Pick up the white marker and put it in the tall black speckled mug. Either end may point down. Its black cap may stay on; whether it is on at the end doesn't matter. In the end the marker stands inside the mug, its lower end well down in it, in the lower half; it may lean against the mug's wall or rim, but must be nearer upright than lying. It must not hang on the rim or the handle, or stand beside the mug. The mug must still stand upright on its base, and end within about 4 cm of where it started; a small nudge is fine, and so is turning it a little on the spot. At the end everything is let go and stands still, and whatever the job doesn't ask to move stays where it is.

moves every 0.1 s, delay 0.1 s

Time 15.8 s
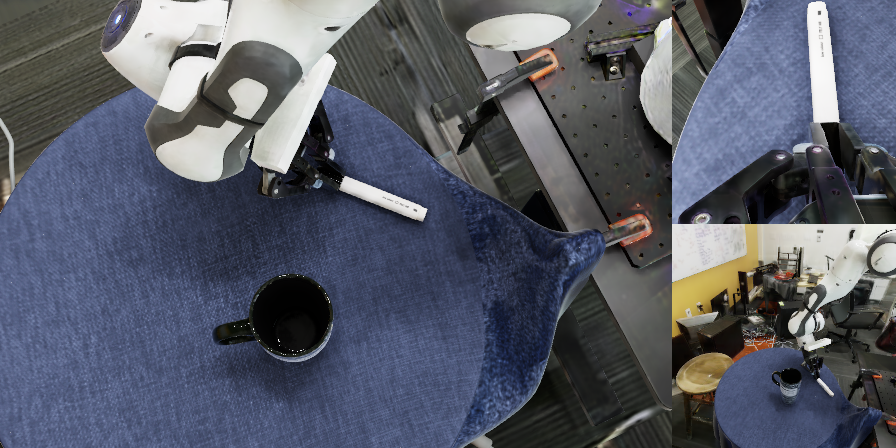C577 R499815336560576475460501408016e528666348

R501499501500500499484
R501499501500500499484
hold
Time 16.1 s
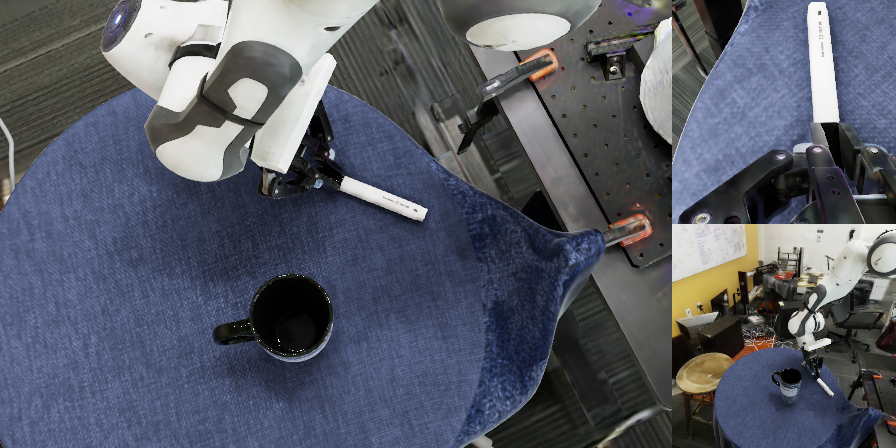C577 R499815336560576475460501408015e528666348

hold
hold
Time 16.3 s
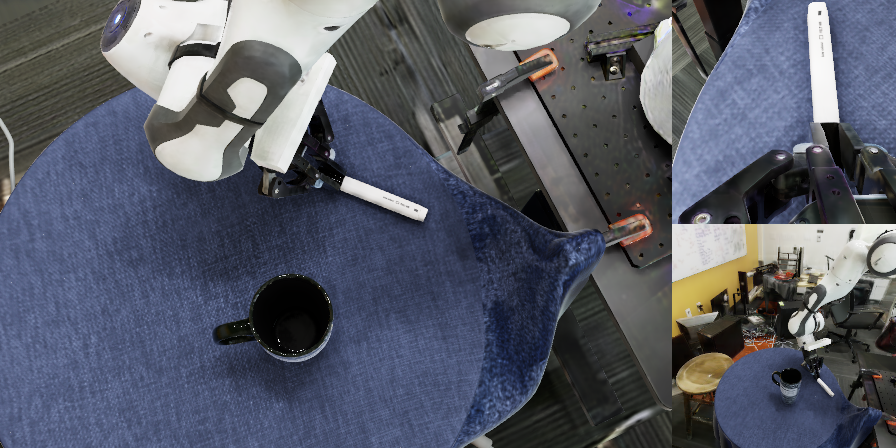C577 R499814336560576475460501408015e528666348

hold
hold
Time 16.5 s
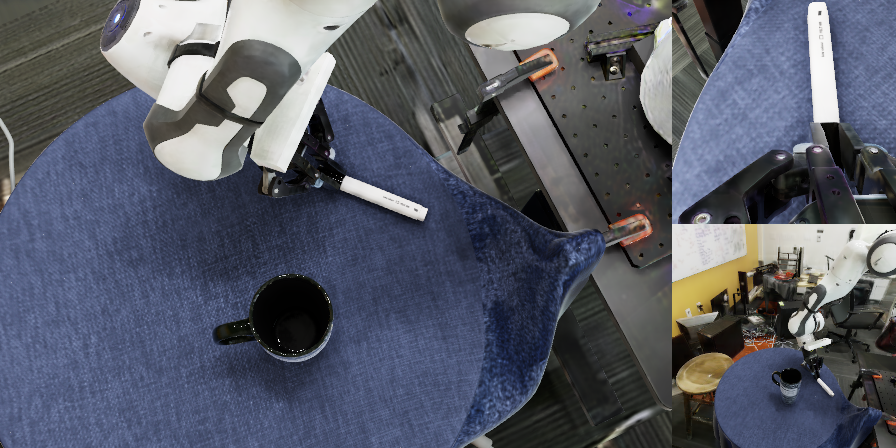C577 R499814336560576475460501408015e528666348

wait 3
R500489500501500502490
R499478500502500503490
R499456498504501506490
R499435496506502509490
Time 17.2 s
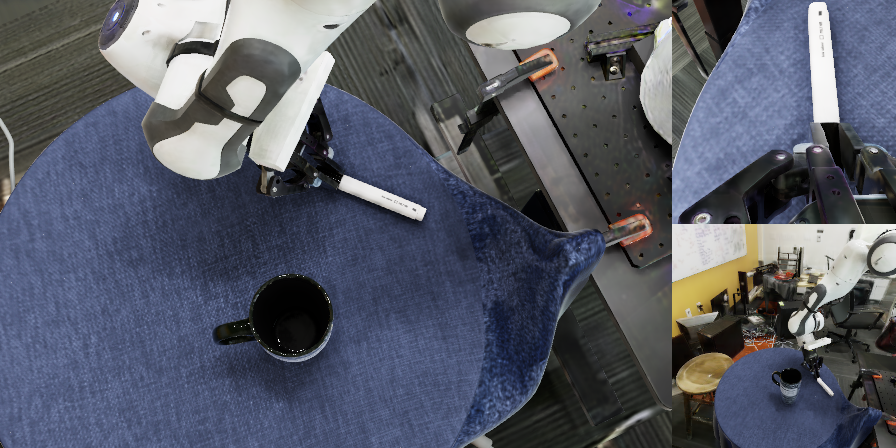C577 R498812336559577474460500408015e530664348

R502420493508503512490
R506412489510503515490
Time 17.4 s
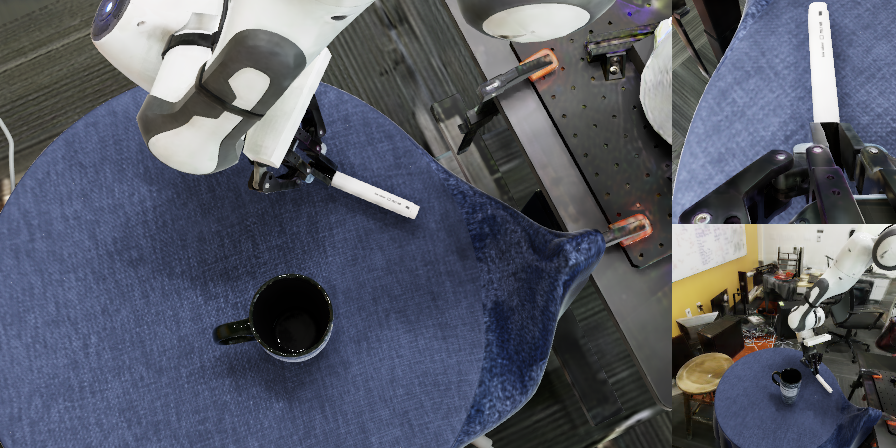C577 R495803336556579475459501409015e534657347

R508412485512504517490
R510416482512504519490
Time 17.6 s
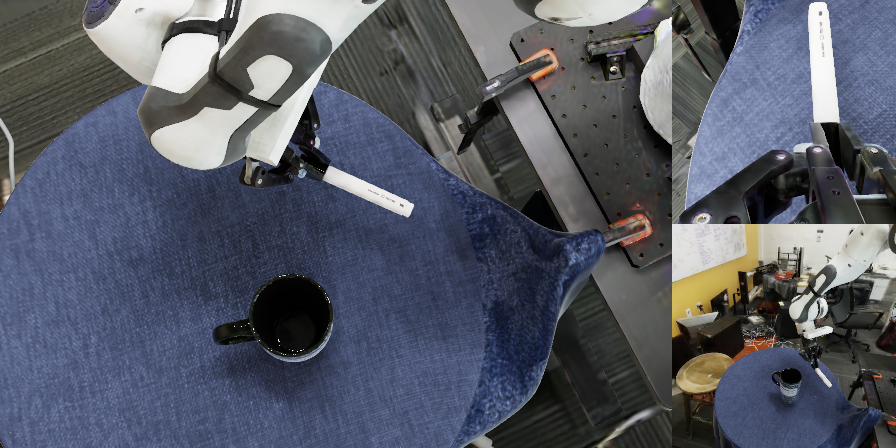C577 R494794334552583477458501409015e540650347

R510421478513505521490
R509425475513505522490
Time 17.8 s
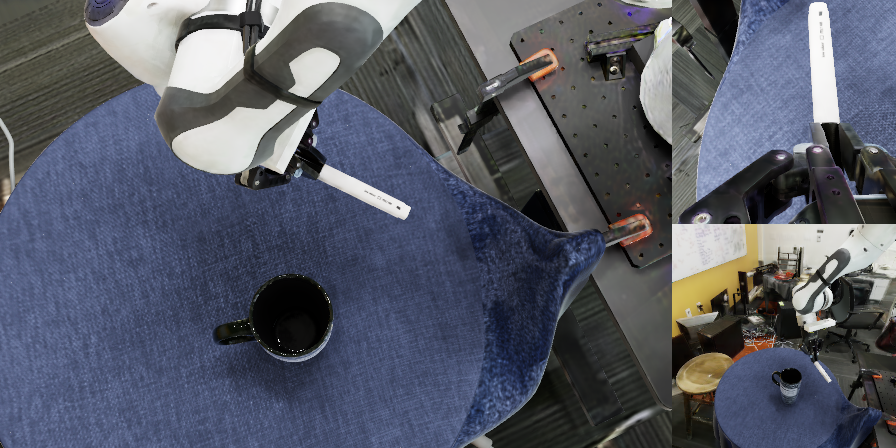C577 R493779330542589483456503410015e552638345

R507430471514506523490
R505434467514506524490
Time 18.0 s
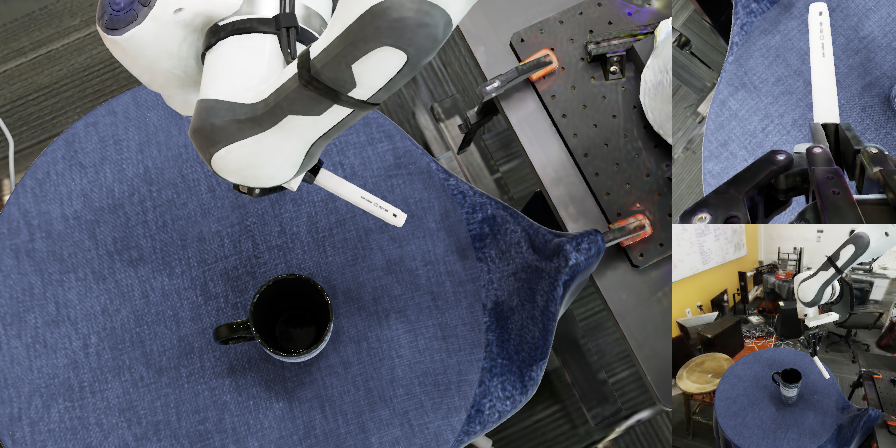C577 R492771327535593487455505411015e560633345

R504442464514506525490
R502448461513506526490
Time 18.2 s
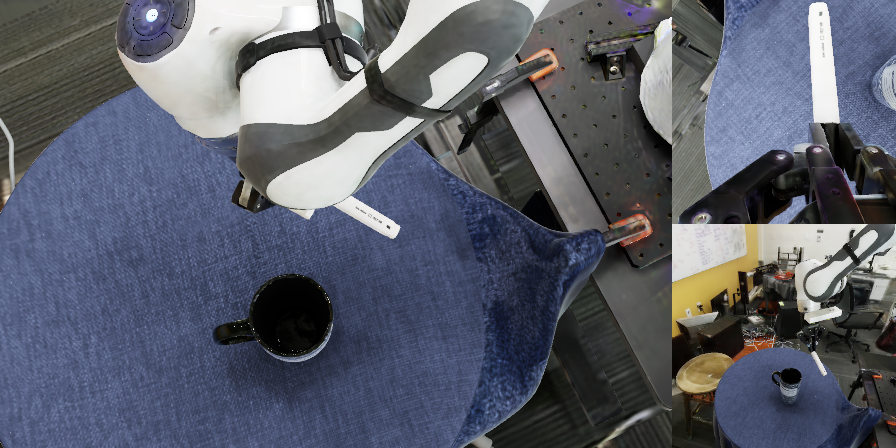C577 R491759320522597495451507413015e571627346

R501457459512506526490
R500463458511506526490
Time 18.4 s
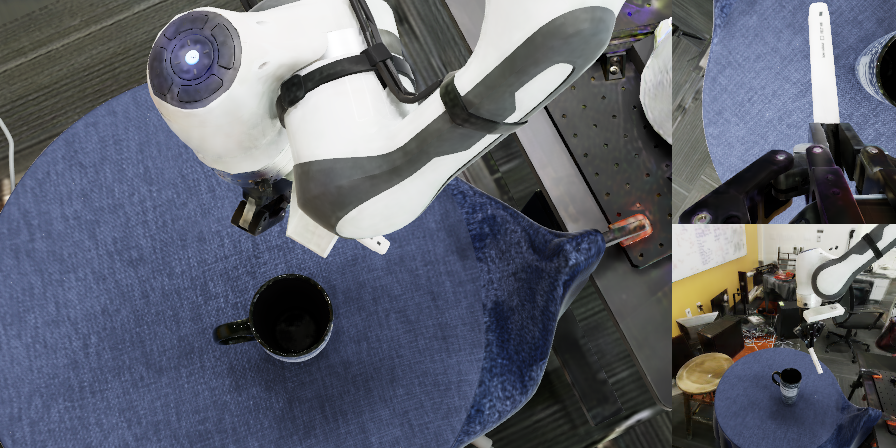C577 R490752314510599502448507415015e578624346

R499471458511506525490
R499477461510506523490
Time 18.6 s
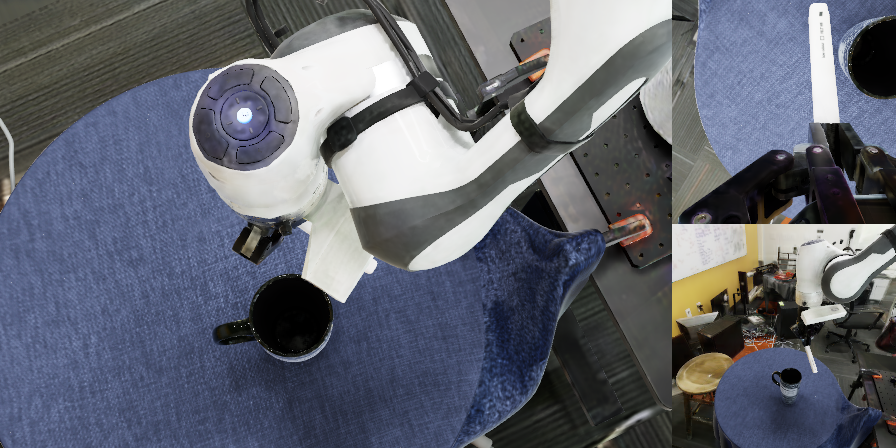C577 R489748310501600508446507416015e582623347

R500485468507504518490
R500490472505503516490
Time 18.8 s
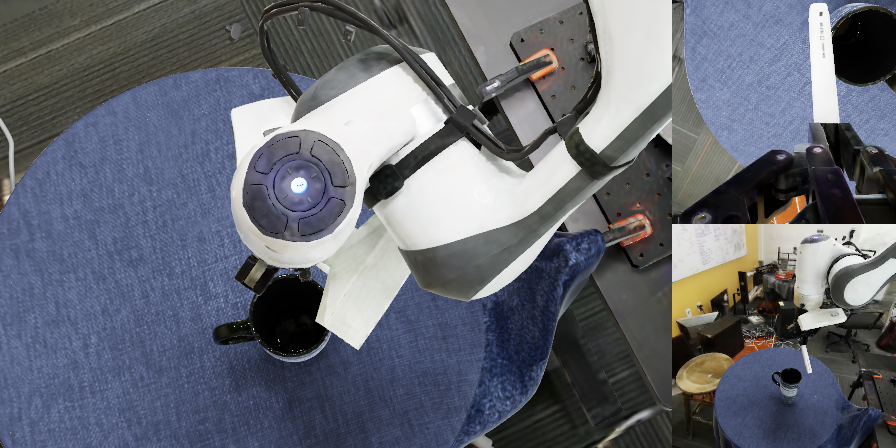C577 R488744303489598516443507418015e585623346

R498493476504503514490
R497494478504502513490
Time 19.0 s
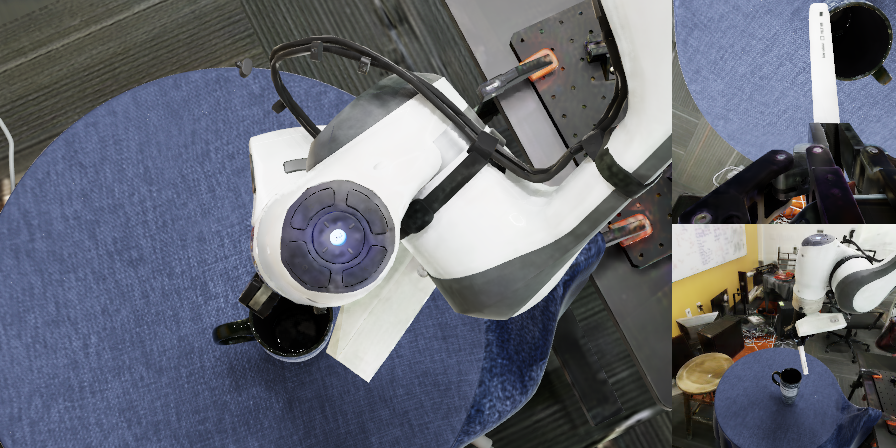C577 R488743300484597519441506420015e585622345

R498495478503501511490
R498496479502501510490
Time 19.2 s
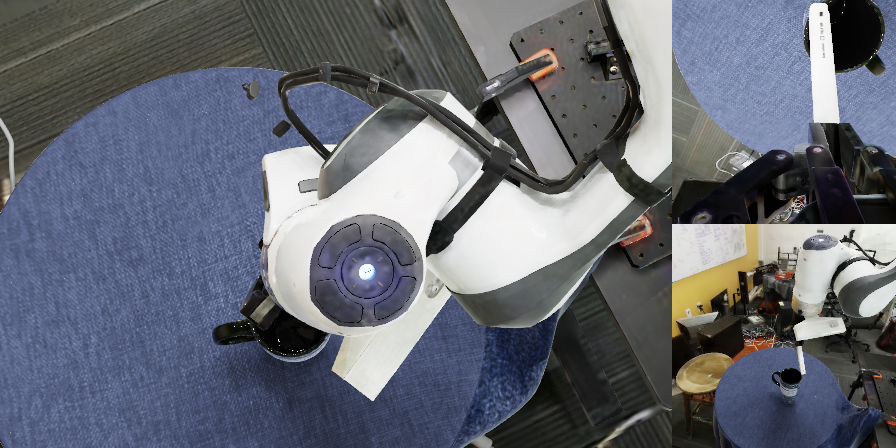C577 R487743299480596522440505420015e586622345

R499498483501500507490
R499500484501500506490
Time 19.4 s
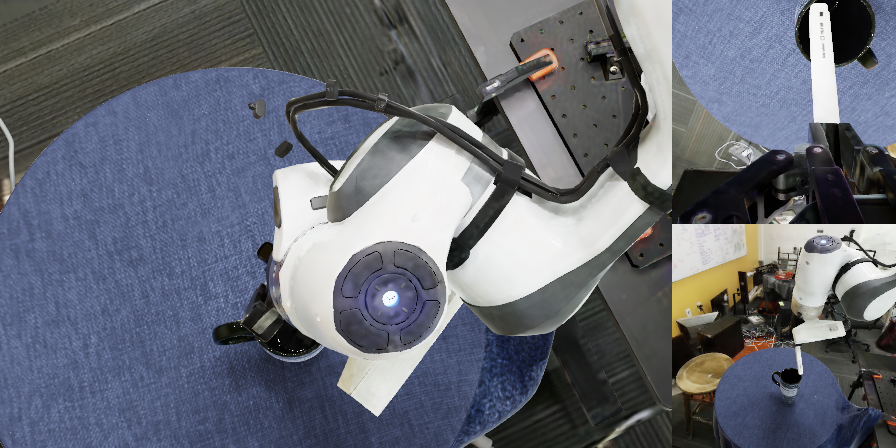C577 R487742296475594524439504421015e586622344

R499501485501500505490
R499501483501500506490
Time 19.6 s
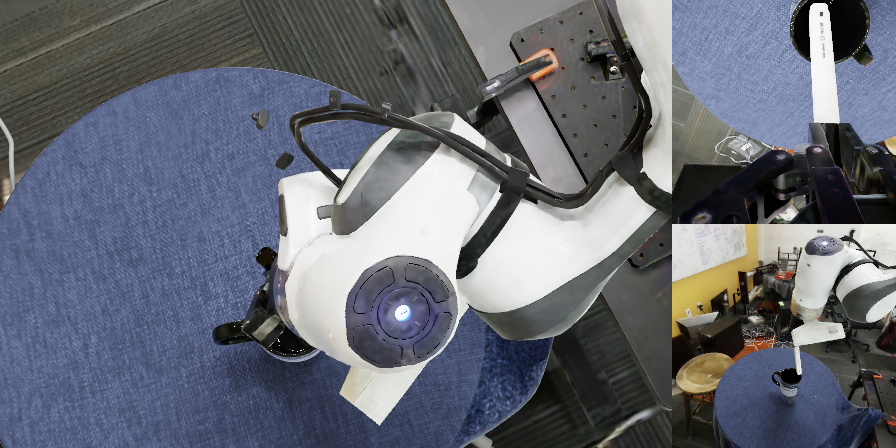C577 R487741296474593524438503421015e586623344

R499501482502500506490
R500501484501500505490
